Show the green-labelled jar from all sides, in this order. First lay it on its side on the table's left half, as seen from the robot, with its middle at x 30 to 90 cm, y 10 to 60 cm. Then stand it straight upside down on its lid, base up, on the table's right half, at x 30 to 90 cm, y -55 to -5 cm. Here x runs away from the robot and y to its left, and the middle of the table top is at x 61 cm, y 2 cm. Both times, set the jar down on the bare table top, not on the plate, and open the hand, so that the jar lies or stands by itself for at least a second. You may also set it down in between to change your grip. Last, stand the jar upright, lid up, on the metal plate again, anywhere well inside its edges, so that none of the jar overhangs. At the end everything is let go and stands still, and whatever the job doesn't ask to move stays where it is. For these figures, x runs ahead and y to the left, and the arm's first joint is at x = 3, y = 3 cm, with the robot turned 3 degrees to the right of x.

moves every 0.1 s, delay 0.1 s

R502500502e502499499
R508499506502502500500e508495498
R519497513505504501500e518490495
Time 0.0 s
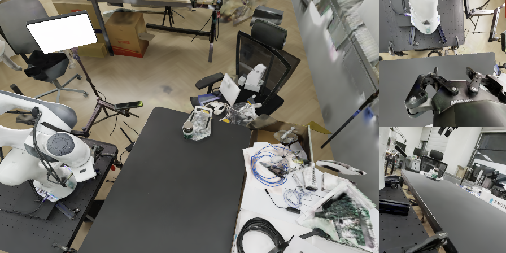C554 R393720355489596526536480591084e288630368

R532496522508507501500e531484492
R547494530511511502500e547479488
R560495538514514504500e562475485
R571497544516516506500e576474483
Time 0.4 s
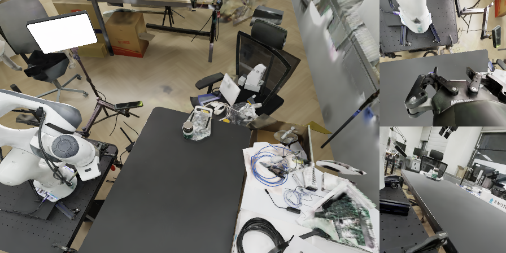C554 R402719363492593536543470585084e296627367

R581501549518518508500e589476481
R590506554520520511500e600481481
R596512558522522513500e609488481
R601519561523523515500e615497483
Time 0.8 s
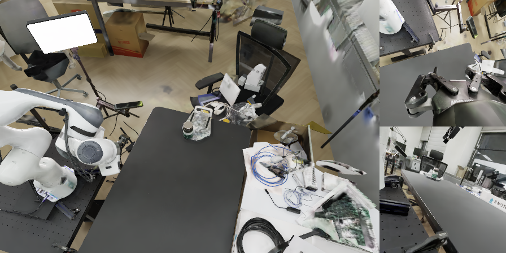C554 R420719376494585553558459571084e313622363

R603526563523524517500e617508485
R603534564523525519500e617519488
R601541565523526520500e614530491
R598548563523527522500e609539495
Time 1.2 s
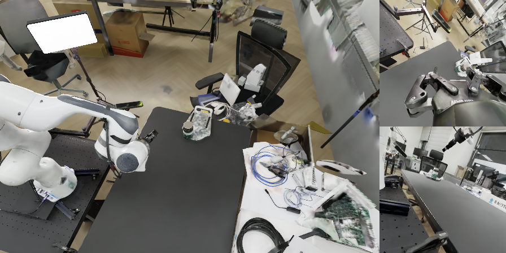C554 R450727398499566575581456540084e346624359

R592553560522527523500e602548498
R585558556521526524500e594554501
R577560551520525523500e584558503
R568561545518524523500e573560504
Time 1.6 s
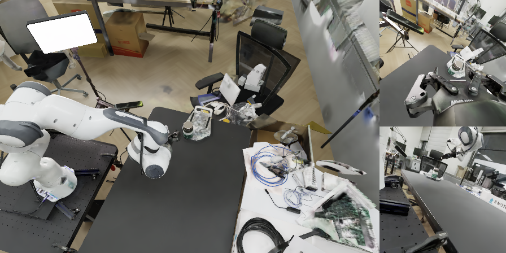C554 R472743415508549587595471508084e373636359

R559559539516523521500e561558505
R550553533514520520500e550554506
R542545526512517517500e539547506
R534535520509514514500e529538505
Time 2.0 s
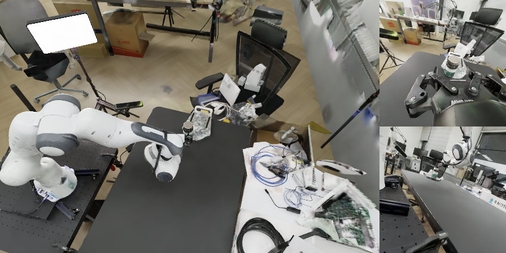C554 R485761425517538591599491486084e389651360

R526523513506510510500e519527504
R519511508503507506500e511516503
R514502504502505504500
R511498503501504502500
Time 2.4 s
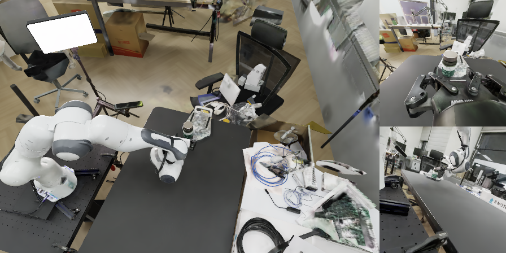C554 R489767428520534592598498479084e394658360

R509497502500503502500
R508498502500502502500
R507499502
R505499502
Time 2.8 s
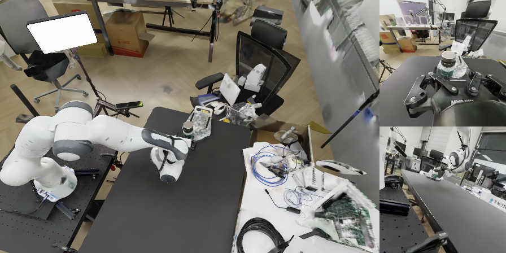C554 R491766428521534592597499477084e394658361

R503501502
R501501501
hold
hold
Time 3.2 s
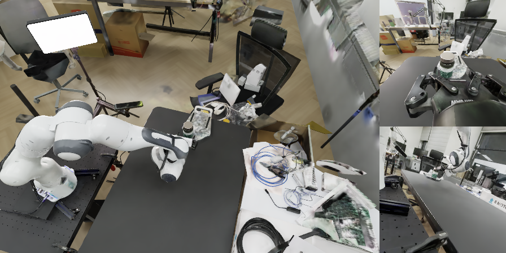C554 R491766429522534591597500477084e394659361

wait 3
R500504506
R499509512
R501514524
R503517532
R505517533
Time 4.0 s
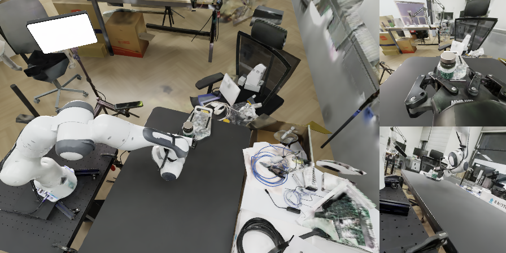C554 R491768432522534591597501476084e395660362

R505515530
R506512522
R506509516
R506506512
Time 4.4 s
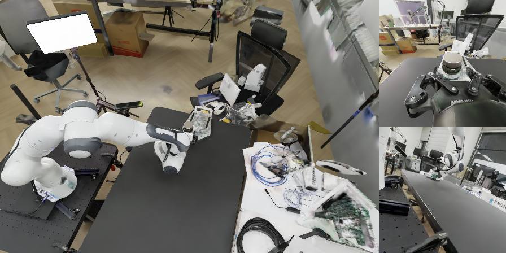C554 R492773442521535591597502477084e398664366

R506505510
R505504510
R504503508
R503503508
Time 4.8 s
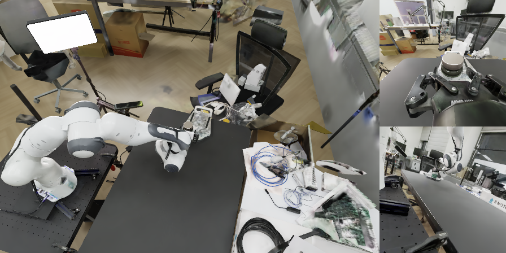C554 R493774445522535591597501477084e398666368

R503503508
R503504508
R502503506
R502502504
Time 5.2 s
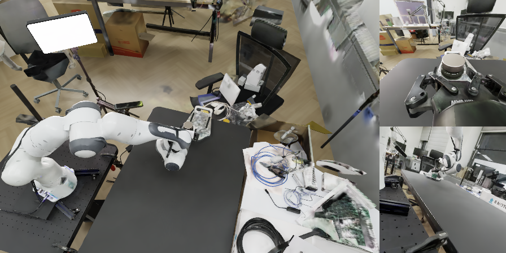C554 R494775446522534591597501477084e399667368

R501501502
hold
hold
hold
R500500501500500499460
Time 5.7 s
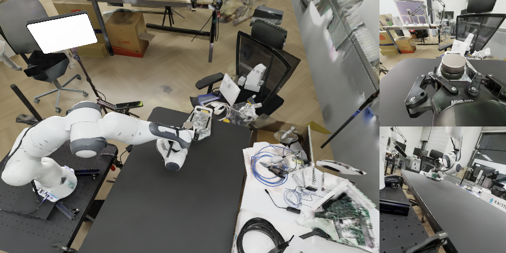C554 R494775447522534591597501477084e399668369

R500500500500500499460
R500500500500500499460
R500500500500500499467
R500500500500500499475
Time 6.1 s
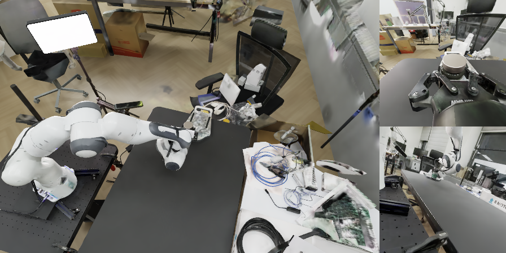C554 R494775447522534591597501476065e399668369

R500500500500500499475
R499493497499500499475
R498487494
R495482480493500502490
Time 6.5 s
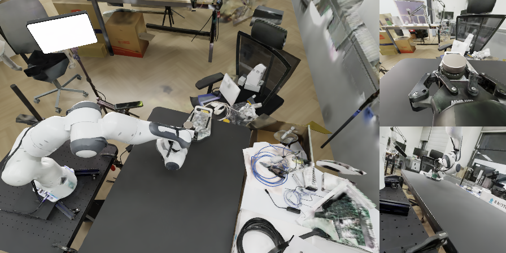C554 R494775447522534591597500476065e399668369

R491477467486500503490
R487476465485499504490
R481477461483498506490
R477481460481498508490
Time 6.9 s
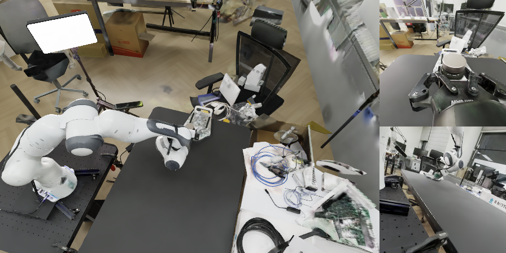C554 R496772439523544587597497476065e396662369

R474488458478499509490
R474491457476499509490
R473493456474499510490
R474494456473500510490
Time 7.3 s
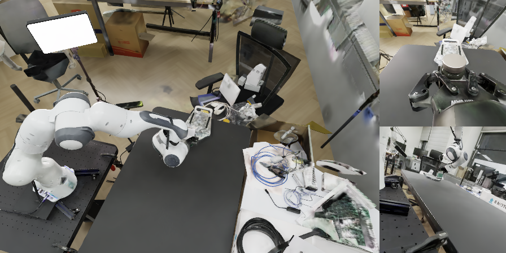C554 R493771429519561577597497478065e391655370

R474496455473500509490
R475497455473501509490
R475499455472501509490
R475500454472501509490
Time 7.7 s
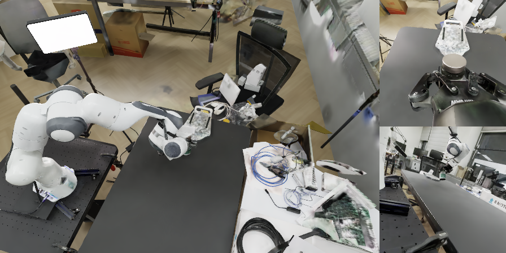C554 R490772416513583555598498480065e386649375

R476500454471501508490
R477501454471502508490
R477502454472502508490
R478503454472502507490
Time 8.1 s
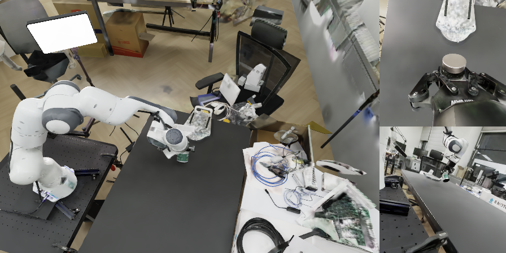C554 R486774404507595529598498481065e383648380

R477504453473502507490
R477506452473502508490
R478508452474502508490
R479511452474502508490
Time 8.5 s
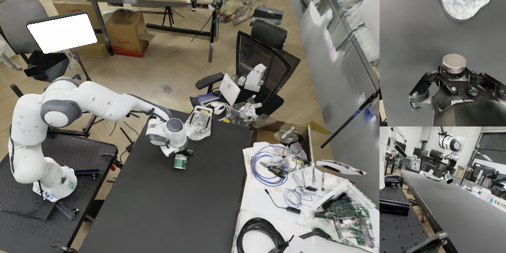C554 R483776392503600503598498483065e381648386

R481513452475502507490
R482515453476502507490
R483516455478503507490
R485515457480503506490
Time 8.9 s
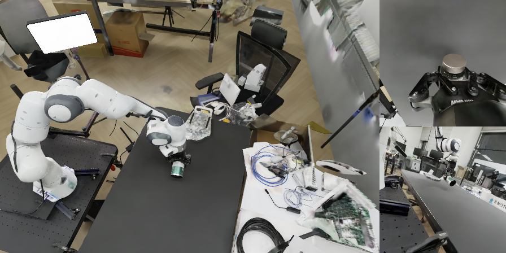C554 R479781383499599484599498483065e381651391

R488515462483503505490
R490513466486502504490
R493507475490502503490
R495505479493502502490
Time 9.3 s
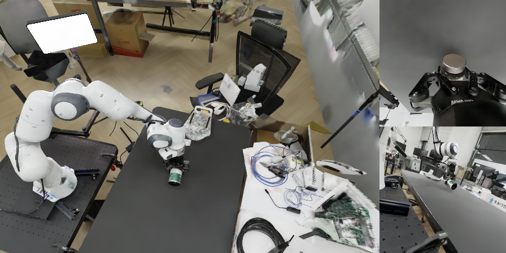C554 R476788374495595470599500483065e382655395

R496504482495502502490
R497501484496502501490
R498502486496502501490
R499503488496502501490
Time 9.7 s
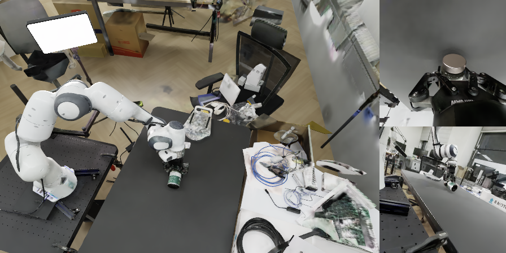C554 R475790372494595469599500483065e383657396

R499503489497502500490
R499503489497502500490
R499503490497502500490
R499503490498503500490
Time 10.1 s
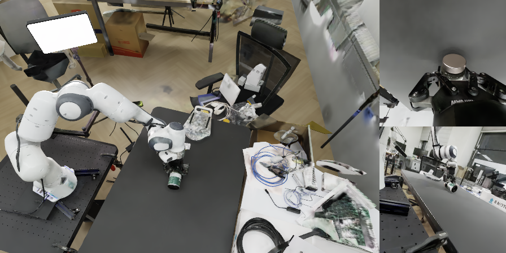C554 R475792372495594468599500484065e384659397

R499503491498503500490
R499504492498503501490
R499503492
R499502493
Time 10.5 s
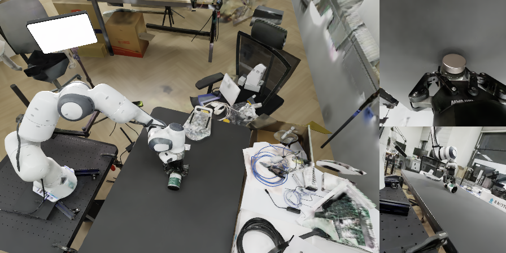C554 R475793371495594467599500483065e384660397

R499501493
R498500493
R497500493
R497500493
R497500493
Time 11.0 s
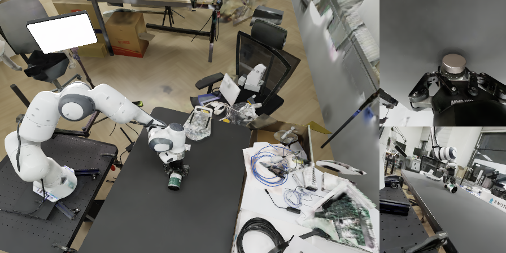C554 R476794371495594467599500483065e384660397

R497500493
R497500494
R497500495
R497500498
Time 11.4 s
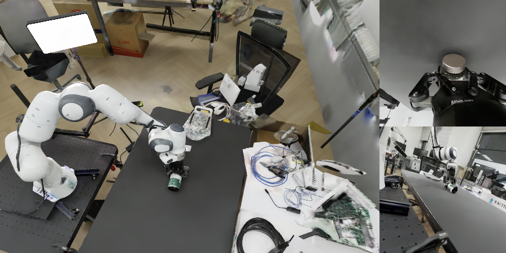C554 R476794370494594467598500481065e385660397

R498500499
R498500500
R498500500
hold
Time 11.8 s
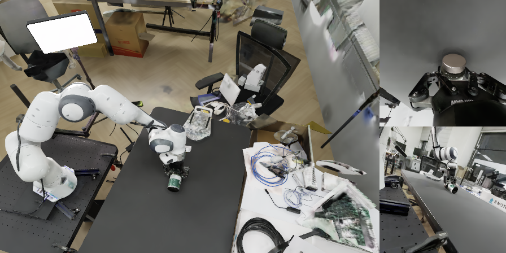C554 R476794369493594466598500481065e385660397

hold
hold
R499500500500500500519
R500499500500500500519
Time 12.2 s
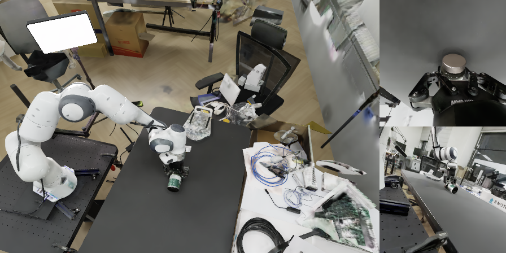C554 R475794369493594466598500481065e385660397

R500497500500500500519
R501493500500500499513
R502485499504500498505
R502478498507500498500
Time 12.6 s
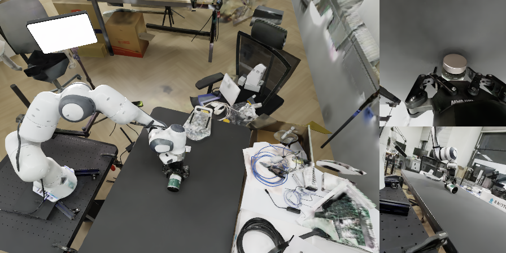C554 R475794369492594466598501481083e385660396

R501472496514500496500
R499468496521499495500
R496472497527499495500
R495476497529498494500
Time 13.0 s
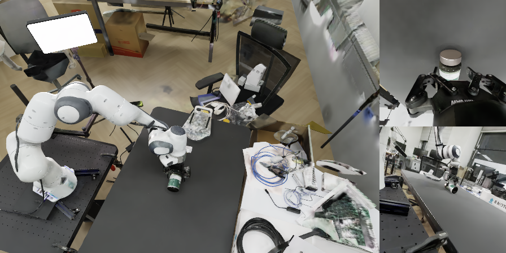C554 R477789367494597478598502479083e385655389

R494482497529498492500
R494487498529498491500
R493494498528498491500
R494499497527498491500
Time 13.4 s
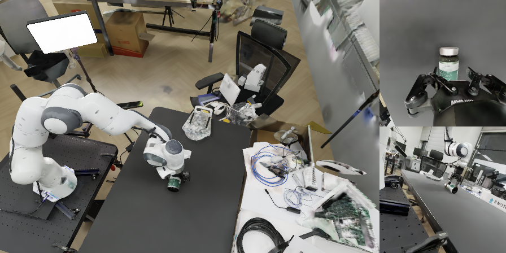C554 R476786366498600503598503480083e385649377

R495505495525499491500
R496509494521499492500
R497508495515499493500
R498509498508499495500
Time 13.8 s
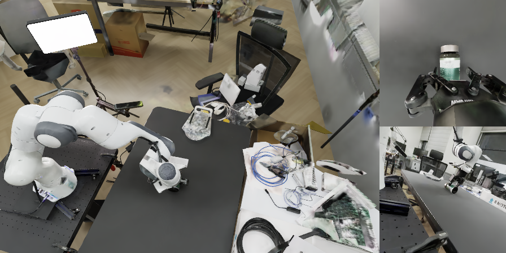C554 R476788364504595530598502481083e387648365

R498511501504499497500
R498512503
R499511502
R500511499
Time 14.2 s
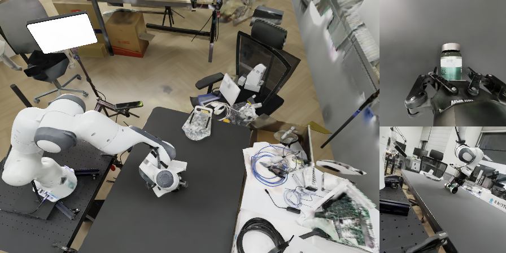C554 R474791365504594534598503482083e388649362

R502511496500501497500
R503510495500501497500
R504509495499501496500
R505508494499501496500
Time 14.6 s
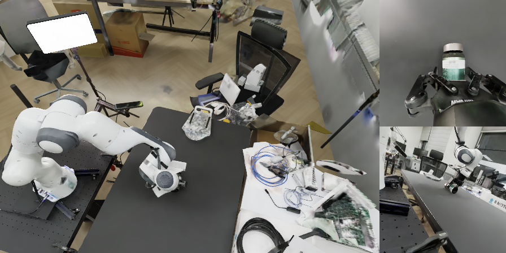C554 R474793366503594534598504482083e388650362

R506506494499501496500
R505505494499501496500
R505504494499500496500
R505504494499500496500
